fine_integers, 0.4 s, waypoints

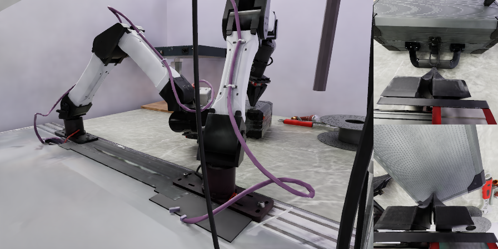R 424 -155 116, 9 38 -92, 96 -28 -2, 0. L 258 -77 21, 94 22 -26, 24 -97 2, 0. Camera -373 -551 264, 73 64 -26, 66 -75 -1
42389,-15510,11608,-22791,-17087,-4445,0,25782,-7698,2124,-23771,-3002,-18243,0

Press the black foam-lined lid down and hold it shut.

42233,-15683,10918,-22981,-17146,-4210,55,26026,-7526,3173,-23598,-2942,-18415,0
